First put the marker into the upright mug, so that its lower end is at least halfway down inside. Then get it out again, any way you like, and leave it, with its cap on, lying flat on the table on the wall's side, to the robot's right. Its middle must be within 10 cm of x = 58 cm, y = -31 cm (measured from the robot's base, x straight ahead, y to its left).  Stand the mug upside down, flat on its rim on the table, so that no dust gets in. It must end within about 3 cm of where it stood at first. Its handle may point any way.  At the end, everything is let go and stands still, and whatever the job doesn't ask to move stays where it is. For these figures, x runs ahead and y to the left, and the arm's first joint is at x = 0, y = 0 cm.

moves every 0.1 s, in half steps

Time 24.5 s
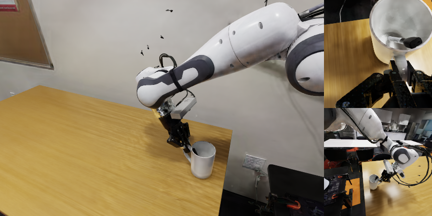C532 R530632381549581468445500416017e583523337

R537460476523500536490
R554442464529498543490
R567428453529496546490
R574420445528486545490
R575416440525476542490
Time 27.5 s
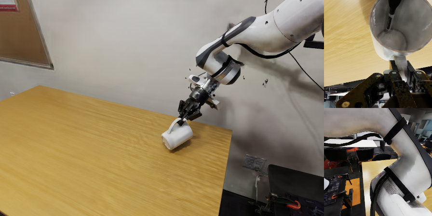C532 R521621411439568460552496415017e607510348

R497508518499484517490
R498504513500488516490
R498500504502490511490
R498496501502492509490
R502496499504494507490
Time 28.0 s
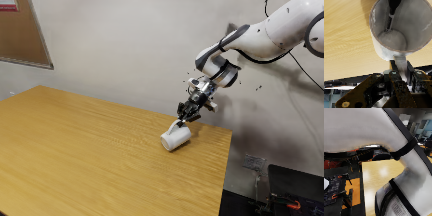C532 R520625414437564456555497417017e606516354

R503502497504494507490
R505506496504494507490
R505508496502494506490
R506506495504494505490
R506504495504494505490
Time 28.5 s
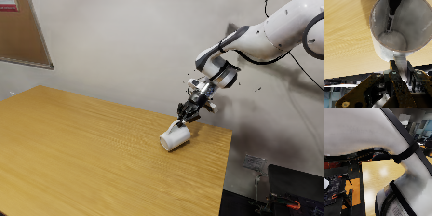C532 R520626414436563455555497417017e606517355

R506504495505494503490
R506504495505494503490
R506502495505494503490
R506502495504496502490
R506502495
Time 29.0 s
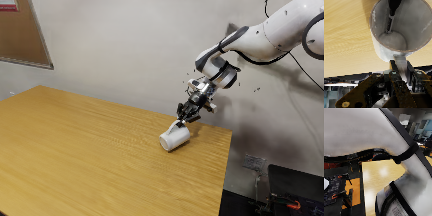C532 R520626414436563455557499418017e606517355

R506502495
R506502495
R506500495
R506500495
R505500496
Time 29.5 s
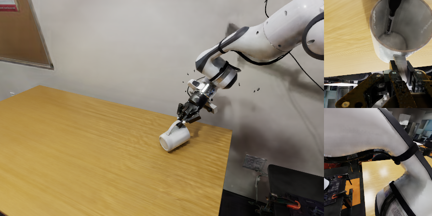C532 R520627414436563455558500418017e606517355

R505498496
R503498497
R502496499
R502496499
R500494500
R500494500
R501494502
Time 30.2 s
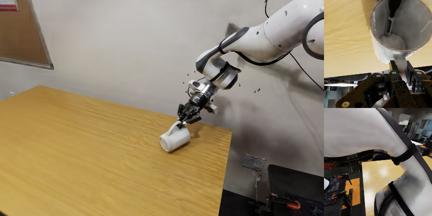C532 R521627413437563455557499418017e606517355

R500494503
R500494503
R498494501
R500494503
R498494501
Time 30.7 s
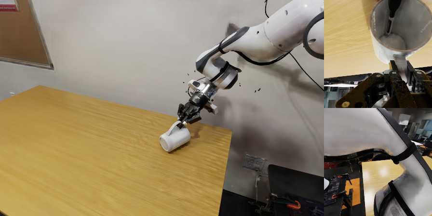C532 R521627413437563455557499418017e606516354

R498496501
R498496501
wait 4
R500504500
R498510501
R498510501498500501514
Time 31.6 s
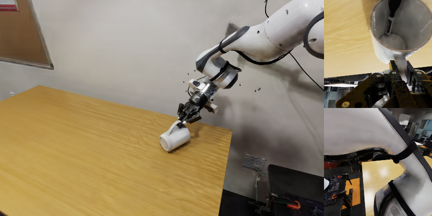C532 R521626413437563456557500418017e606516354

R497510500498500501512
R497510500503500495512
R496510498508500488500
R495512497516500476500
R496516495523500462500
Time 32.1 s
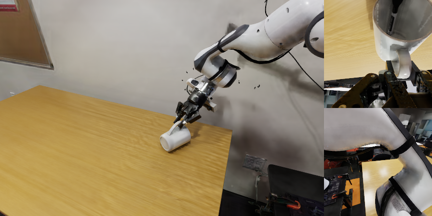C532 R520626414440568458558501419029e605515352

R496516493528502455500
R497514490529502451500
R499516490531504450500
R503516492532504451500
R505518493532504451500
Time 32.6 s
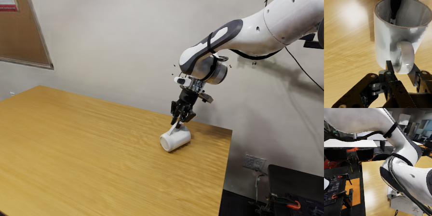C532 R517626412463589473559500419029e599510342

R506520495531504453500
R506520498531504453500
R503520500533506453500
R501520502533506453500
R497520503535504454500
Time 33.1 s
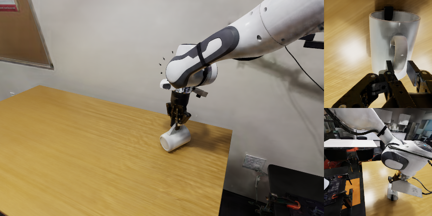C532 R517626409490599492559499419029e593509332

R495522507535504454500
R492526512535504454500
R489530515535504452500
R487532516536504450500
R486532517536504450500
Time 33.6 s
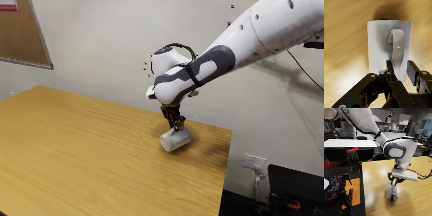C532 R517626407516598511559499419029e586512324

R484530519536504450500
R486530520535504452500
R484528521535502454500
R485528523533502459500
R485526523531502463500
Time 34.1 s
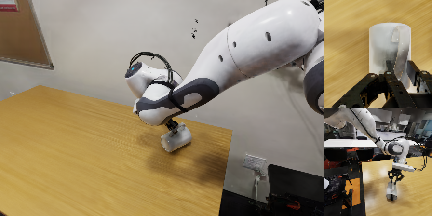C532 R515627406540588527558498419029e576522319

R487526522528502465500
R487524522528502468500
R487524519523502472500
R489524518523502475500
R490522516519502479500
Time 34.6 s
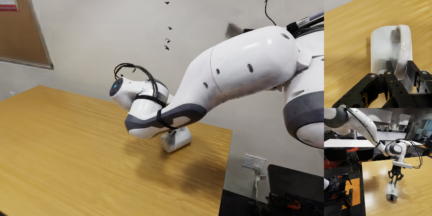C532 R514628406553577536558498418029e569531316

R492520518517500483500
R493520516515500487500
R496518517512502490500
R498520513509502492500
R498520513508502493500
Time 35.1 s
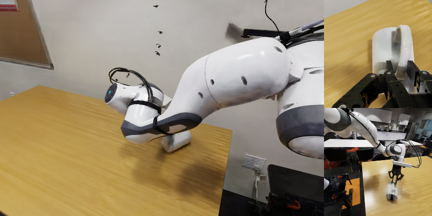C532 R514628407556573539558499418029e567535316

R498520513508502493495
R498520510506500495495
R498518510505500496473
R498512507502500499476
R498504504500500500480
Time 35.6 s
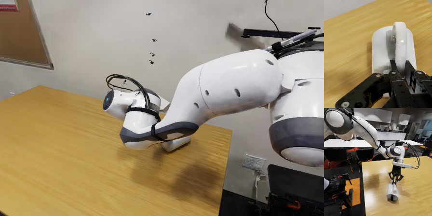C532 R513631408558570541558500418018e566539316

R500502503498500501482
R500502500498500501482
R500502500498500501482
R500502497
hold
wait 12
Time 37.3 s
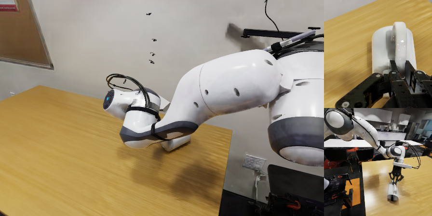C532 R513631409558570541557500418018e566538317

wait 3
R506494500495500507490
R511486504490500513490
R522474513482500526490
R534460521475500535490
R548452528467502541490
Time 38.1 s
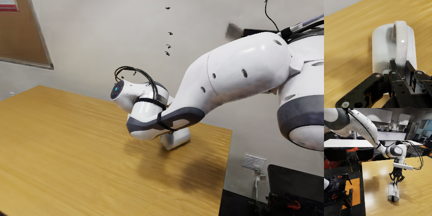C532 R514630410551577538558502419018e569533318

R558446527464502544490
R561446524463500545490
R561450519463498545490
R556452516464498544490
R551454514465498546490
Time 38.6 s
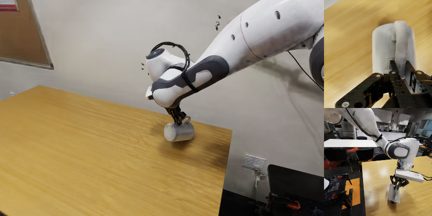C532 R523624417524596517556500417018e584514327

R536456508467498544490
R523456502468496546490
R491458484470496545490
R463462469471496543490
R462466443474496538490
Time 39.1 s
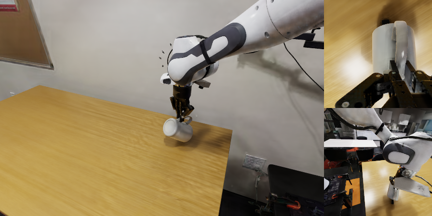C532 R523619414497600497556499417018e596506331

R470472425478496532490
R505476420484496524490
R537478421487498522490
R560476422490498519490
R555474447492498515490
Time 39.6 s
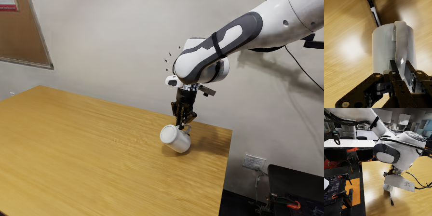C532 R523619399485598488557498418018e603500328

R558474448492498515490
R558476445492498518490
R563480435490500519490
R552482453493500516490
R553484452490500519490
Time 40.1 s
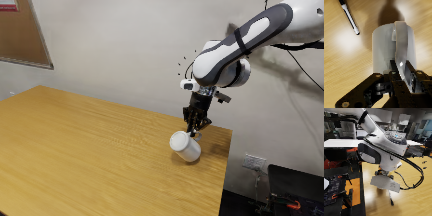C532 R532619388478596483557498418018e613494323

R552486456490500522490
R552488456488500523490
R550488463490500522490
R540490473490500522490
R531490484491500523490
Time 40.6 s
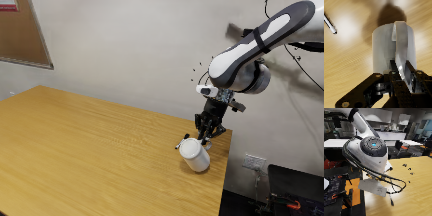C532 R541621378470592476557497418018e621490320

R523492493491500523490
R517492501493500519490
R514490507494500518490
R511488506494500518490
R508486506494500518490
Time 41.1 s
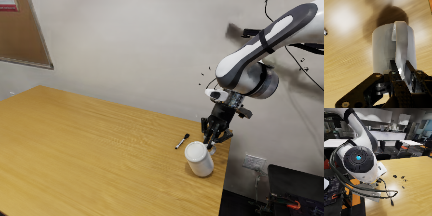C532 R545623376463589472557498418018e623490320

R508486506493500516490
R505482509493500516490
R501478510493498514490
R496476511495498512490
R495474512496500511490
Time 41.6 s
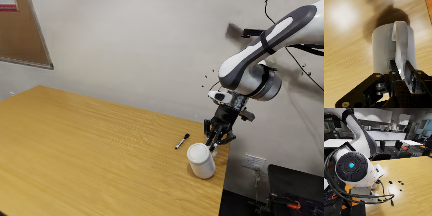C532 R547624375461587471557498418018e624490320

R493474514496500511490
R493474514496500511490
R493476514498500510490
R494482511498500507490
R492490507
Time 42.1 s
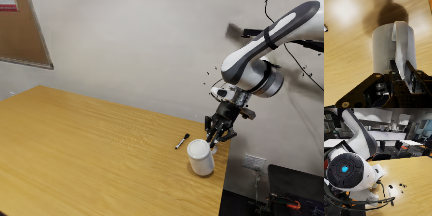C532 R547621376457585470557500418018e625490320

R494498502
R494504500
R496506498
R497506500
R500506503
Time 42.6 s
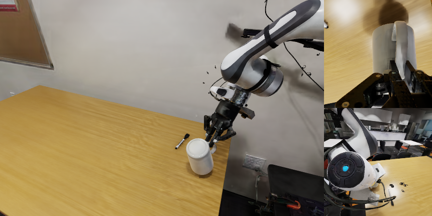C532 R546620376456584469558500418018e625490320

R501506504
R501506504
R500506503
R500506503
R500504503
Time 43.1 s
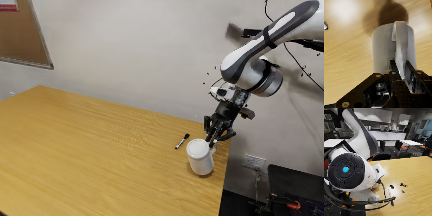C532 R546621376456585469557500418018e625490320

hold
hold
hold
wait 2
R501508502498500504490
R503516503492500509490
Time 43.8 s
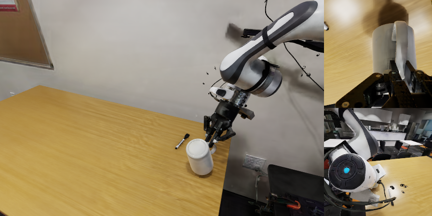C532 R546621376456584469557500418018e624490321

R507532505487500519490
R512546505481498527490
R518550511481498527490
R519548516482496526490
R514540517485496523490
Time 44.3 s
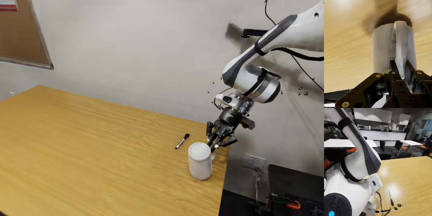C532 R548628377445575462556499417018e619493327

R509532513485496523490
R509528511487496522490
R511530509486496520490
R511528506489498518490
R511526504490498513490
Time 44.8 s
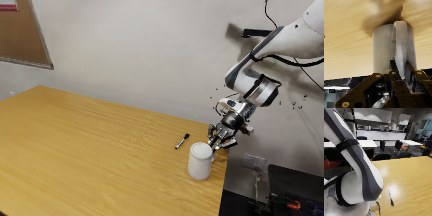C532 R550632379436563456557500418018e614498336

R508522501494498508490
R506518498497498505490
R505518496
R506518495
R506518495498498501514
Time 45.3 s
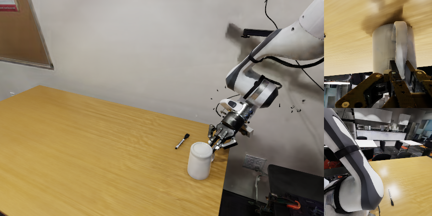C532 R550633380435561455557500418018e614500337

R509520495498498501510
R507518496497498500524
R506514495497498500517
R507498502498498501513
R509484508500500500507
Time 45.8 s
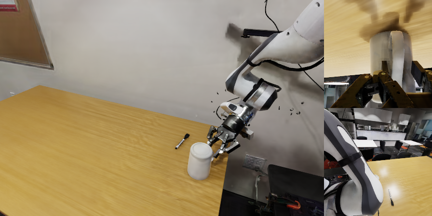C532 R551636380435560454557499418042e613501340

R523466517500500500506e534484494
R536452524502500499507e545476488
R545422522505498490528
R547392521510500484523
R537358513516500473537
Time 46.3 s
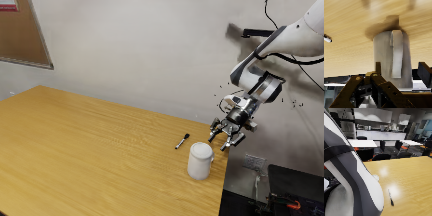C532 R557629386437563455558500419065e618498338

R531338508523502465528
R526354499524504466519
R522378489521506472510
R521426479514506480500
R521466479508506488500
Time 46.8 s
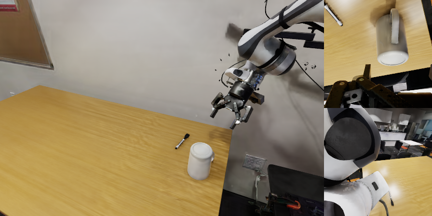C532 R558607389448576462559501419088e630489323

R518492482505506490500
R517502486503504492500
R514502488503504492500
R511498491503504492500
R508494491503504495500
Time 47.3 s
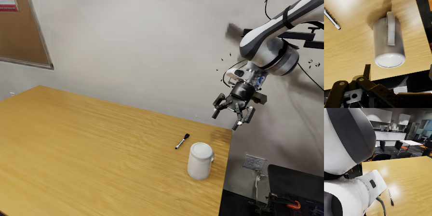C532 R560608388450578463558499419088e632489320

R505490490
R505490493
R503494497
hold
hold
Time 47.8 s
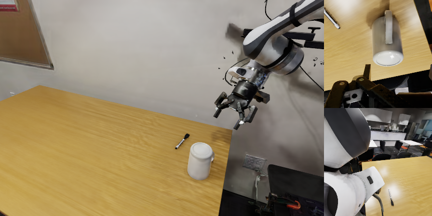C532 R561606386450579465557500418088e634488318

R500504503
R497504503
R498504504
R498504504
R498504504
R498504504
R498504504
R498504504
R498502504
R498502504
R498500504
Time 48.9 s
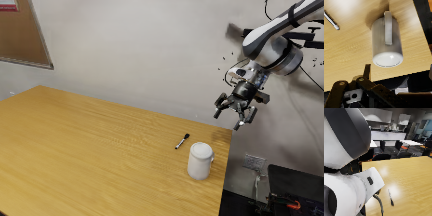C532 R561607386450579465557500418088e634488318

R497498503
hold
hold
hold
hold
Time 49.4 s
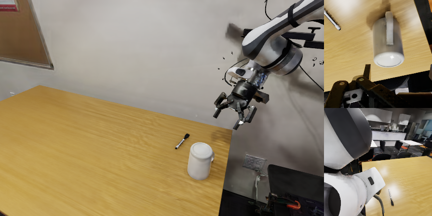C532 R561607387450579465557500418088e634488319

hold
hold
hold
hold
hold
